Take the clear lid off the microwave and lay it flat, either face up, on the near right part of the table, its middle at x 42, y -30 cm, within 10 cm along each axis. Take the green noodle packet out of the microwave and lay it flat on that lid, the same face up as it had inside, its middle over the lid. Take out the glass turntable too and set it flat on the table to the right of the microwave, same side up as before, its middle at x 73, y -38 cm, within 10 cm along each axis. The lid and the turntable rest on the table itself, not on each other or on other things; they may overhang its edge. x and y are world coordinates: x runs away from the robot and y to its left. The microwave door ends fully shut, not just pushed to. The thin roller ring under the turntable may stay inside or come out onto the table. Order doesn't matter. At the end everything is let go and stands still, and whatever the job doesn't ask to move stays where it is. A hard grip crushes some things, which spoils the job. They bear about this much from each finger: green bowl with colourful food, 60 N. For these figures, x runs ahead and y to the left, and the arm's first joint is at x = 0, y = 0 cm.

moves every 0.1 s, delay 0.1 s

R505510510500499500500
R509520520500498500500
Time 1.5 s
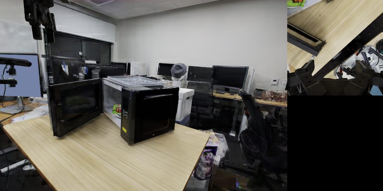C513 R418489374502600502519502402085

R517538537499496501500
R523554551499494501500
R528566563498493501500
R531574570498492501500
R530578569498491501500
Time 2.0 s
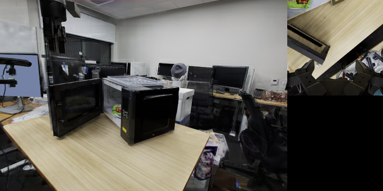C513 R425501387502600502524501403085

R527579567498491502500
R517583555498487502500
R508586545499483501500
R495579532499480501500
R484570522499479501500
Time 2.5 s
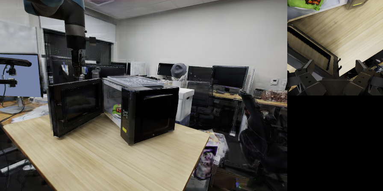C513 R431525405501600501537500407085

R471550515499476501500
R461533512499474501500
R451519512499467500500
R445511513499462500500
R440506516500458500500
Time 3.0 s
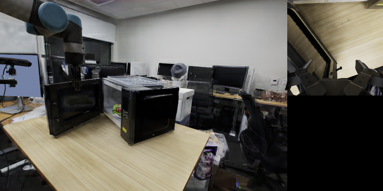C513 R421536410500600500561500421085

R438504519500455500500
R444502519500459500500
R451502518500464500500
R465501513499474500500
R477501508499484500500
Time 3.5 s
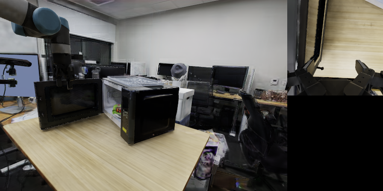C513 R405537416500600500588500452085

R487501504499491500500
R493502501499496501500
R496502500
R498502500
R499502500
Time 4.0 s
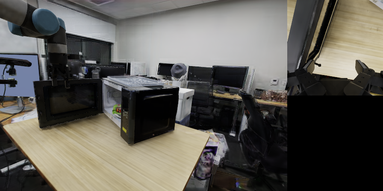C513 R402537417500600500591500459085

R499501500
hold
R505488495500495500500
R510475491501490499500
R526467493502481493500
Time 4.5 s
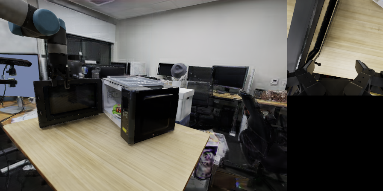C513 R402537417499600499592500460085

R541463496503473487500
R561469506504466477494
R576476514506461470494
R586482521507458464491
R592487525508457460490
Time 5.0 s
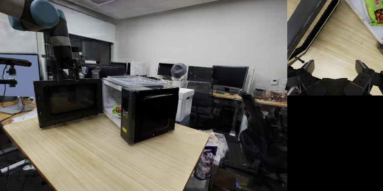C513 R415528417514599505598486488083

R594490527508456458492
R595492528509456458493
R591493526508458459493
R588493525508460460494
R574494520506466466495
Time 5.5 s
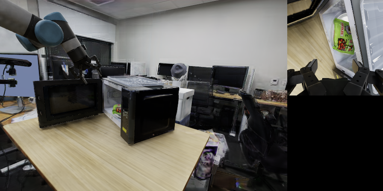C513 R443525427546584529580447528072

R561495516505472471500
R541497509503481480500
R525499505502489488500
R514500501501494493500
R507501499501498497500
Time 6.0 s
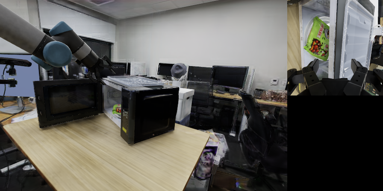C513 R460524432556568547552427543068

R504501498
R502501498
R501501498
hold
hold
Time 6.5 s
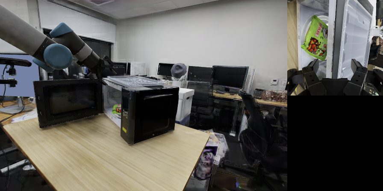C513 R461524431557567548551426543068

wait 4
R509507506
R519514511
R521520513
R522524512
R514521508500499500494
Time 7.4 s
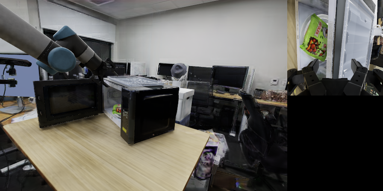C513 R464527433557567548552426543068

R507516504500499500494
R500506500500499500477
R495498497500499499477
R492492495500500499463
R491487494500500499463
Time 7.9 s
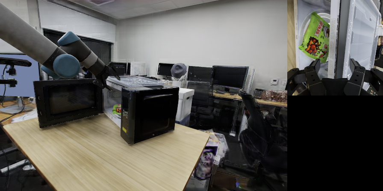C513 R466531434557567548552426543056

R490485494500500500460
R490486494500500500460
R492491495500500501467
R494496496499500501475
R493490496499499501487
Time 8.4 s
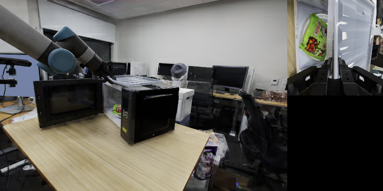C513 R463527432557566548551425542013

R492481495499499500488
R490473494500499500488
R490466494500500500488
R492471495
R495478497
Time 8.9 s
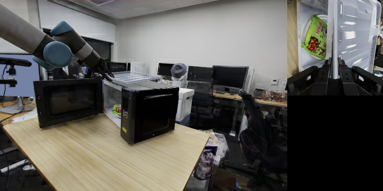C513 R461521430556568547552426543012

R497485499
R498490500
R499493501
R499494501
R500495501
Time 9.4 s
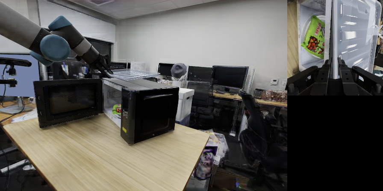C513 R460519430556568547552426543012

R500496501
R500498501
hold
hold
hold
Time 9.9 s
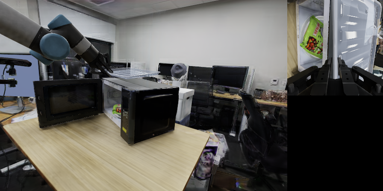C513 R460517430557567548552426543012

hold
R501501486500499500490
R502500472
R503500447500497500490
R504499425500496500490
R505499405500496500490
R505499392500495500490
R505500385500495500490
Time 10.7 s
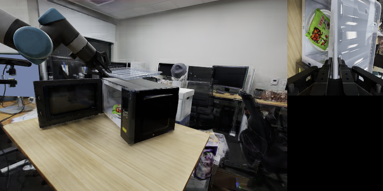C513 R462516410555567550550426545012

R505501381500495500490
R505502380500495500490
R504503379500495500490
R504505379500495501490
R504505379500495501490
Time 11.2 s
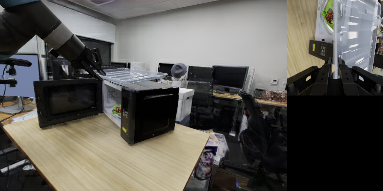C513 R464516378552567552548426548012

R504507381500495501490
R505508382501495500490
R506516390501495500490
R507524397500496500490
R509539410500496501490
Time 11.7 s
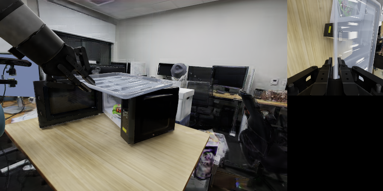C513 R466520339548569554545427552012

R510553421499497501490
R513572437498497502490
R514587450498498503490
R516601462497498503490
R516611471497499504490
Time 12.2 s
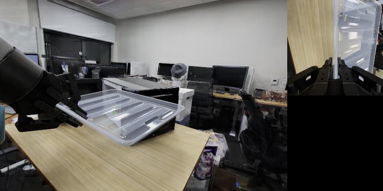C513 R470536319546570554545429554011

R515610478497499504490
R513607482497499504490
R509590488496499504490
R506576493496499504490
R502562497495500505490
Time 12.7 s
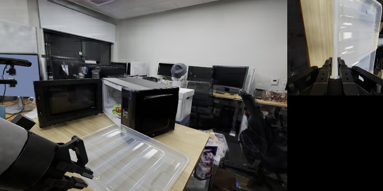C513 R475569311543574551546433558011

R500554499495500506490
R499548500495500506490
R498544501494500506490
R498533501496500505490
R497523502497500504490
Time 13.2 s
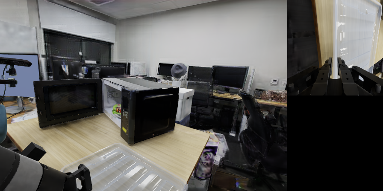C513 R476583310539580547549439562011

R500511505499500503521
R502503508500500502521
R502500507500500501521
R502500506500500501521
R501500504500500501513
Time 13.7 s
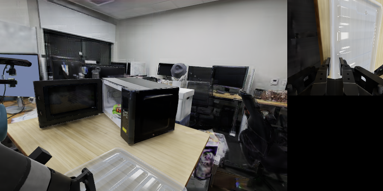C513 R476585311537581546550441563025

R500501502
hold
hold
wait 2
R497495498
R494489496501500500500
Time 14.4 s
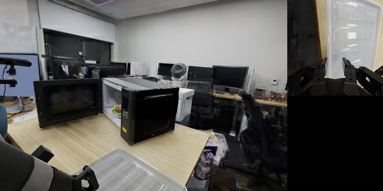C513 R476585312536581546551442563032

R492475504503497498500
R491462511504494496500
R488453530505494495500
R486448547506494494500
R483453568506497495500
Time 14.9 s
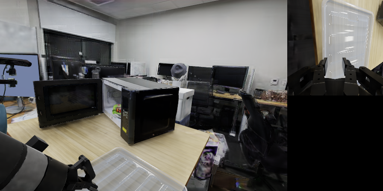C513 R474576316536579550547438563032

R480460585505500495500
R477467598505503496500
R476472605505505496500
R475475610505506496500
R474478612505507496500
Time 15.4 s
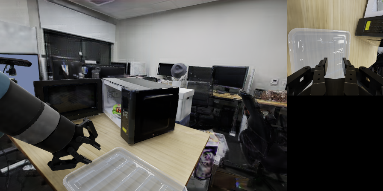C513 R468565343540574553545433559032

R473481613505508495500
R473483614506508495500
R473486615506508494500
R473488615507509494500
R476492615507510494500
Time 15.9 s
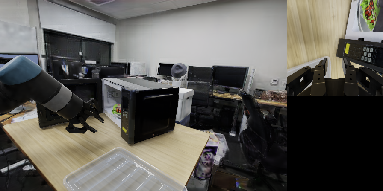C513 R462561373547571553546429553032

R479495614507511494500
R484499611506513494512
R489503608506514494512
R494507605505516495522
R498510603505517495522
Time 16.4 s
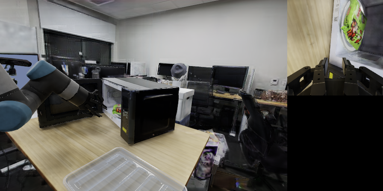C513 R457560407557565550548424544037

R500513598504517495521
R502514594504517495518
R502513579503515496514
R501511565503513497512
R500508544502509498505
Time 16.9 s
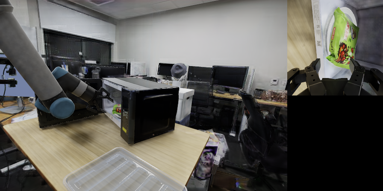C513 R458564437569560541551420531062

R500505527501505499500
R500503515
R500501507
R500501503
hold
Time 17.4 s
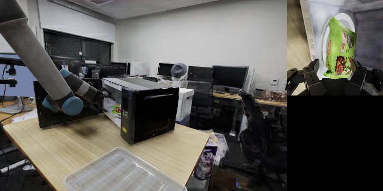C513 R458565444571559538552419528066

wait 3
R507506506
R515513513
R520516517
R524517519
R524514517
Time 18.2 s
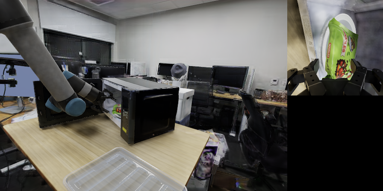C513 R461568447571559538552419528066

R524511515
R523508513
R522506511
R521505511
R521504510
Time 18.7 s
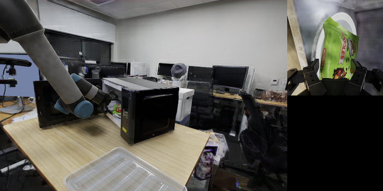C513 R467571451571559538552419528066

R516503507
R511502504
R507502502
R504501501
R500502499500500500487
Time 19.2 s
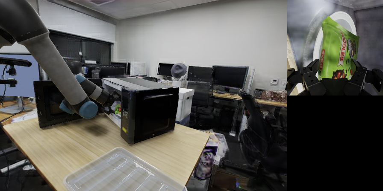C513 R471572454571559539552419528066

R497504497500500500487
R494505496500500500475
R492506495500500500475
R491506494500500500460
R489506494500500500460
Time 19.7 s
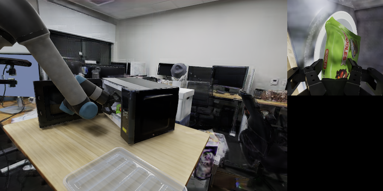C513 R470573453571559539552419528043

R491506495500500500460
R492506496499500500460
R490495494499500500461
R487486492499500500463
R478480488501500498463
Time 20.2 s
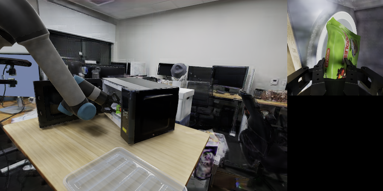C513 R469572452572558539551418527037

R472475485502500495464
R475478487503500495490
R481483491503500496490
R488488494502500497490
R493491497
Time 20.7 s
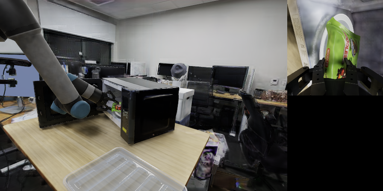C513 R463567449574555539548417526036

R495493498
R497494499
R497495499
R498496500
R499498500
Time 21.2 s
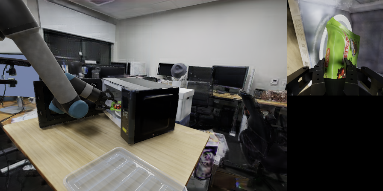C513 R462566448574554540547416526036

hold
hold
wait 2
R494500491500495501490
R487498481500491501490
R476495464500482500490
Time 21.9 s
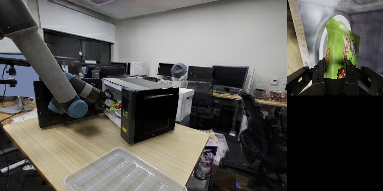C513 R461565448573554541547416526036

R466492450500476500490
R458490439500470500490
R452489432500467500490
R451488427500465499490
R452488425500464499490
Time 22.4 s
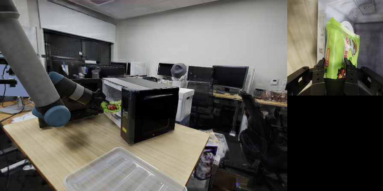C513 R450563431559555560539416539036

R459488421501463499490
R466489417501463499490
R477490419501466499490
R486491421502468499490
R494492427503473500490
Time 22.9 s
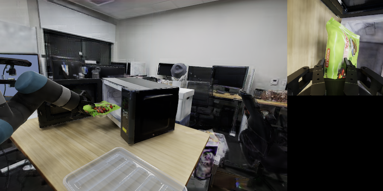C513 R440561407532556576521417552035

R499493432503478500490
R504494433503482500490
R508495430503485500490
R515497421502490500490
R521498411502494499490
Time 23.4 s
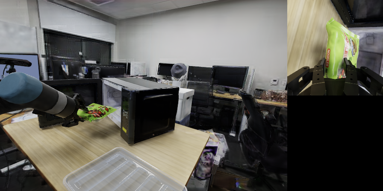C513 R441560390517556581512417554035

R530499403502499499490
R538501398502503499490
R546504399502506499490
R552508405501507499490
R558513415500508500490
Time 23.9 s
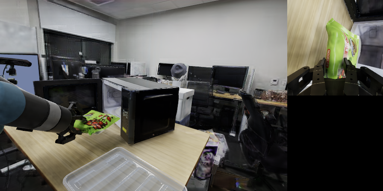C513 R452561362518555582512416554035

R563517422500508500490
R567521426499508500490
R569523428499508500490
R568524431499508500490
R567525434499508501490
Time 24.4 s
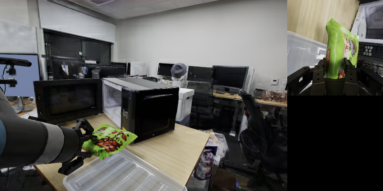C513 R471566339524555580516417553034

R556526445499507501490
R546528456500506501490
R532530469500505500490
R521533479500504500490
R513526488500503500518
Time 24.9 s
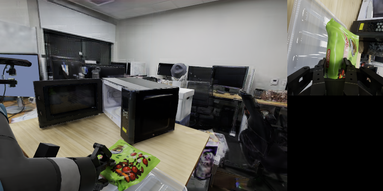C513 R485574326529556577520417553034

R509519494500502500518
R506512497500502500518
R503507499500501500518
R502504500501501500515
R500503501
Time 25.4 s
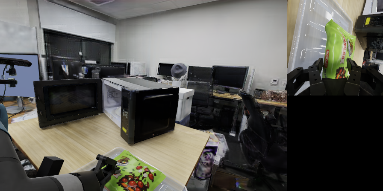C513 R487579324531557577520418553052

R500502501
R500502501
hold
hold
R497496493
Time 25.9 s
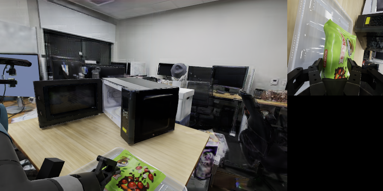C513 R487579324531556577520417552052

R494492486
R489481486
R486471488498500500500
R481458502
R477448516497501501500
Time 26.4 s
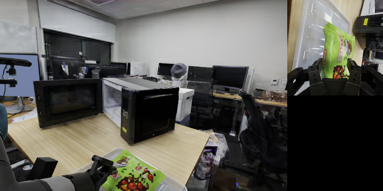C513 R485576322531556577521417551052

R473449542496502501492
R470453565494503502492
R468461585493504502486
R466467599493504502486
R465473606493505502486
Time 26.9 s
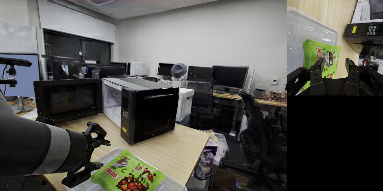C513 R477562335531560574524420554045

R465476611493505502487
R464480613494505502486
R464482614494505502487
R467488614494505502487
R470492614494505502487
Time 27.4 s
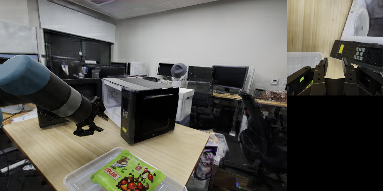C513 R466556372532567567530425559026

R481502610495505502491
R492509605495505502492
R507519599495505502500
R518528594494505502500
R527534589494505502500
